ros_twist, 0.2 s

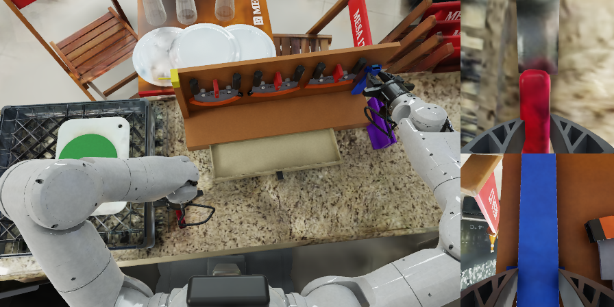R 646 -460 197, 88 13 -45, -15 99 0, 30. L 257 158 18, -13 15 -98, 27 -95 -18, 25. Camera 137 4 974, 30 -1 -95, 0 -100 1

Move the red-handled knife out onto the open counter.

right_twist: {linear: {x: -0.006, y: -0.007, z: -0.014}, angular: {x: -0.04, y: 0.03, z: 0.00}}
right_gripper: {position: 0.044}
left_twist: {linear: {x: 0.005, y: -0.106, z: 0.137}, angular: {x: 0.00, y: 0.00, z: 0.03}}
left_gripper: {position: 0.000}
